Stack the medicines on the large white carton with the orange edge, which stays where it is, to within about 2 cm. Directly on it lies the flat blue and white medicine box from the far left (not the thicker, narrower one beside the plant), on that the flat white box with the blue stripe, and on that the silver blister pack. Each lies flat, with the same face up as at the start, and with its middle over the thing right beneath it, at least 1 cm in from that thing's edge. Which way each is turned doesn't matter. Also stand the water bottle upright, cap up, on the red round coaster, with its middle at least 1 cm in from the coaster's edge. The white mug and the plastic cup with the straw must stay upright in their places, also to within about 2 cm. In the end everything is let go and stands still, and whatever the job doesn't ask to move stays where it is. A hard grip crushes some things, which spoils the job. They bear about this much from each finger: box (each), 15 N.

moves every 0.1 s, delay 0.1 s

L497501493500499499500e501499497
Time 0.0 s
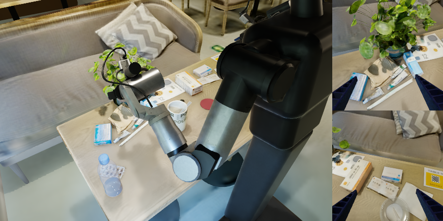C543 R581649532432557547559503581104e677622461 L459651436469560574592501538103e518636341

L491504474498495497500e504497488
L483508448496489495500e507493476
L478506426495485493500e511488465
L478502409493482492500e513483459
L481495400492481493500e516478456
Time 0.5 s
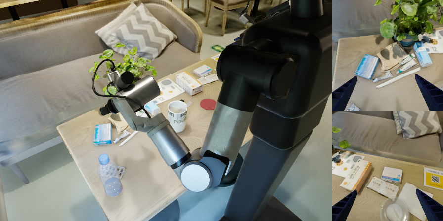C543 R581649532432557547559503581104e677622461 L452654414463566565585495553103e522633332

L488487400492481495500e519474456
L493480405492482497500e519472459
L499476416492485498500e518471465
L502475432493488498500e515472471
L504478450495491499500e511477479
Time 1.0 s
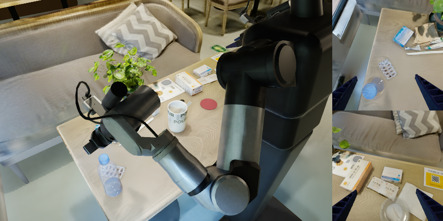C543 R581649532432557547559503581104e677622461 L448646368453577543565497576103e530621313

L503485470496494500500e508486488
L502494488498498500500e503494495
L501498498
hold
hold
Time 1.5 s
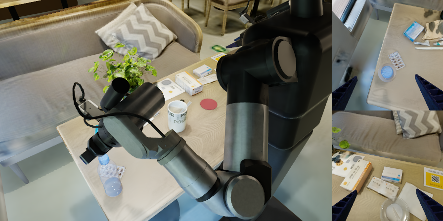C543 R581649532432557547559503581104e677622461 L450641357451579537560500580103e532615308

hold
L497510502500500500492
L494519505500500500492
L494530508500501500484
L494534509500501500484
L495532508501501499484
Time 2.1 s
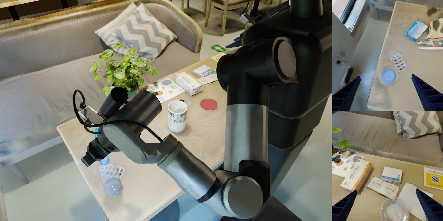C543 R581649532432557547559503581104e677622461 L447649359450579536560501580088e533618310

L497528506501501499484
L499526503500500499484
L501517502500500499484
L501506502501500500484
L500501501500500501484
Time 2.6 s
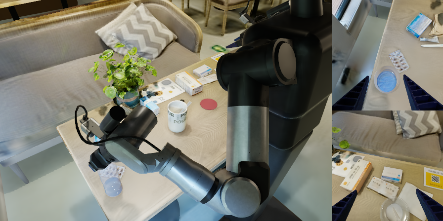C543 R581649532432557547559503581104e677622461 L446660360451579537561500580059e536623313

L500500501500500500484
L500500502500500500484
L500500501500500500484
L500500501500500500484
L500500501500500500486
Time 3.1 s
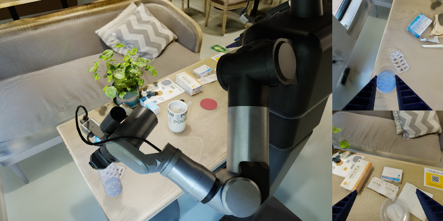C543 R581649532432557547559503581104e677622461 L446660360451579537560500580033e536623313

L500500501500500500487
L500500501500500500492
L500500500500500500492
L500493500500500500492
L500486500
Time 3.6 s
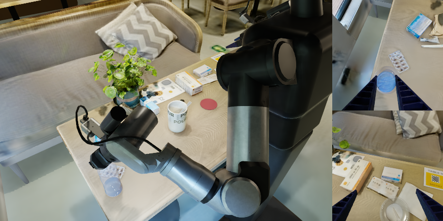C543 R581649532432557547559503581104e677622461 L446660361451579537560500580032e536623313

L499475500
L499469499
L498479498
L498492498
hold
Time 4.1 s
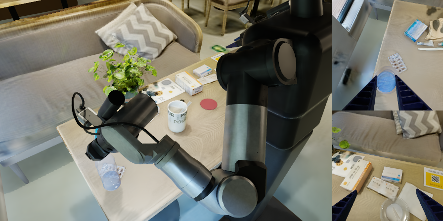C543 R581649532432557547559503581104e677622461 L446651361451579537561500580032e532619311

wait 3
L502500511500502500490
L503500525500505500490
L504500536500507500490
L504499538500507500490
L505500538500508500490
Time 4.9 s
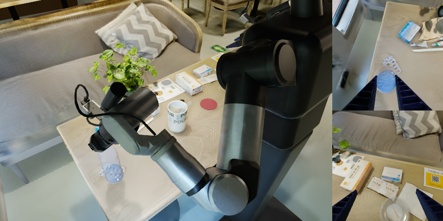C543 R581649532432557547559503581104e677622461 L447651370454579540565500576032e528620312

L503500526500506501490
L504499526500505501490
L505497532500506500490
L506496539501508500490
L503498526500505501490
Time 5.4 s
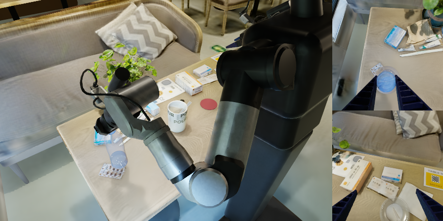C543 R581649532432557547559503581104e677622461 L449650386458579545573500568032e520620317

L505495525500505501490
L507492531500506500490
L509489537501507500490
L506493525500505500490
L507490524500505501490
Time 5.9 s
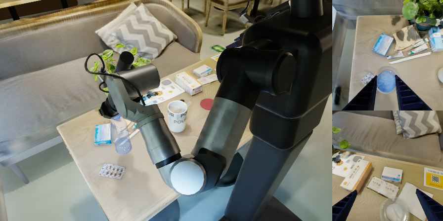C543 R581649532432557547559503581104e677622461 L452647400462579549579500561032e511619322

L510487528500506500490
L511483533500507501490
L507488522500505500490
L512481528501506500490e477481510
L517472538500507500490e468472516
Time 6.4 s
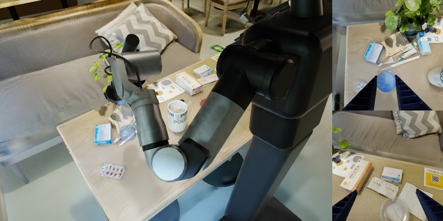C543 R581649532432557547559503581104e677622461 L457641413467579552584500554032e501616329

L520464545500510502490
L520465544500510501490
L519465544501509500490
L519465544501509501490e473459532
L522466544500510501490e476457533
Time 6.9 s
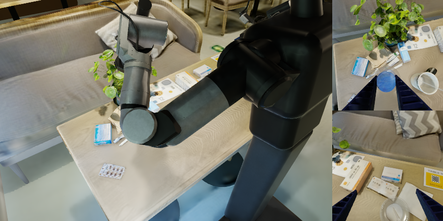C543 R581649532432557547559503581104e677622461 L467624434476579556591499541032e486602343

L523468543500509501490
L524475536500508500490
L525483529500508500490
L525487525500507500490e496483524
L517491517500505500490e497483512
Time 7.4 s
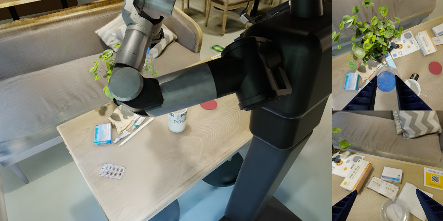C543 R581649532432557547559503581104e677622461 L479612452484579559596500527032e479589360

L518494515500505501490
L526497517500506501490
L532496520501507500490
L521497513501505500490e500491512
L521498513500505501490e500490511
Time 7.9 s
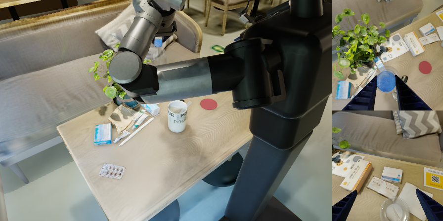C543 R581649532432557547559503581104e677622461 L491610460490579561599499517032e478585369

L527499514500506501490
L534499518500507500490
L522499512500505501490
L523499512501505501490
L528500515500506501490e504493518
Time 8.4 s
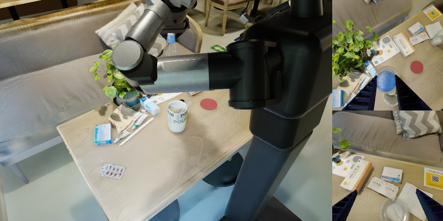C543 R581649532432557547559503581104e677622461 L504609467495579561600500508032e479583378

L535500517500508500490e505492523
L522499512500505500490
L522503511500504500490
L527506513501505500490
L534508515500507500490
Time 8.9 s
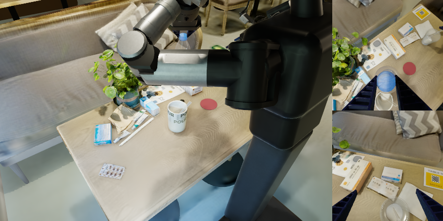C543 R581649532432557547559503581104e677622461 L517610473501579561600500498032e481582387

L522505510500505501490
L520510508500504501490e505499510
L524516509501505500490e506504511
L532520510500507500490
L521513507500504500490
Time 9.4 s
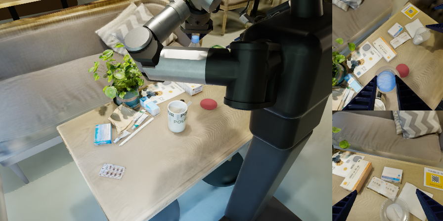C543 R581649532432557547559503581104e677622461 L530616479507579561599500489032e485584394

L518517504500503500490
L520522505501504501490
L526530503499506500490
L517520502500504500490
L515521502500503500490
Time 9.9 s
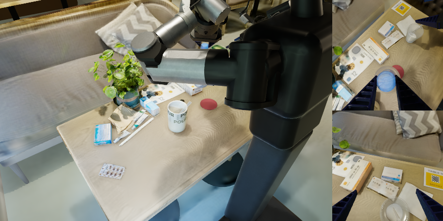C543 R581649532432557547559503581104e677622461 L541627481511579561598500482032e488590399

L519525503500503500490
L524531502499504500490
L515521502500503500490
L513522501500503500490e508520502
L515528502500503500490e511524501
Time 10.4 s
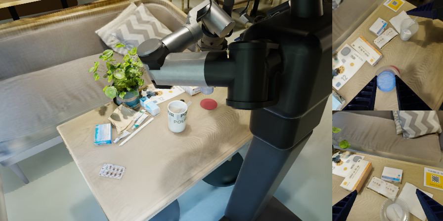C543 R581649532432557547559503581104e677622461 L549638483514578560597500477032e492597402

L518533500499503499490
L512523501499502500490
L507520501
L504519501
L502519499
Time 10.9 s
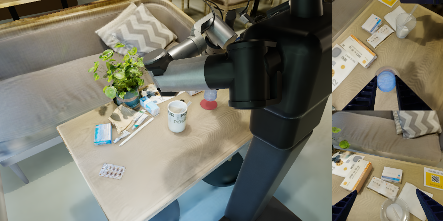C543 R581649532432557547559503581104e677622461 L554650483516579559597500474032e496605402

L502515500500502500490
L502512501
L501510501
L502508500
L502507500e504509498
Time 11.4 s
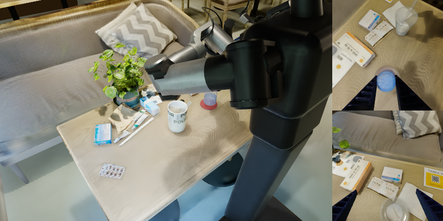C543 R581649532432557547559503581104e677622461 L555656483517579559596500473032e496609400

L502507500e504509498
L501506501
L501506501
L502504501
L501502500
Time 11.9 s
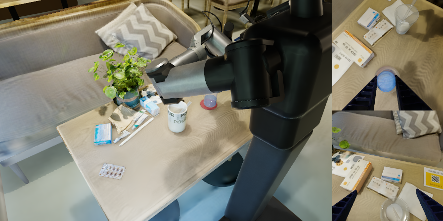C543 R581649532432557547559503581104e677622461 L555659483517579559596500473032e497611399

hold
hold
L501500501501501500514
L501500501501501500510
L500501500500500501506
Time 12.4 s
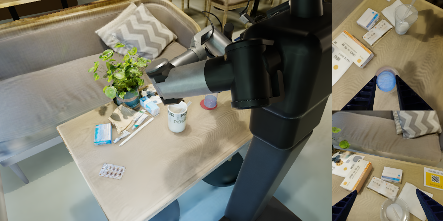C543 R581649532432557547559503581104e677622461 L556659483517579559596500472038e498612399

hold
hold
hold
L500490500500500500511
L500481500500500500511
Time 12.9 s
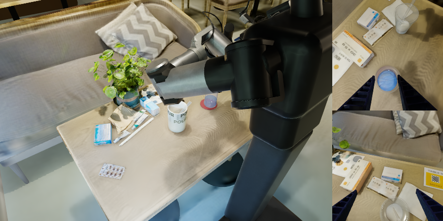C543 R581649532432557547559503581104e677622461 L555659483517579559596500472044e497611399

L495470500501499500515
L489466499501498500509
L489470499501499500505
L480480497501498500505
L470486494501496500500e488499482
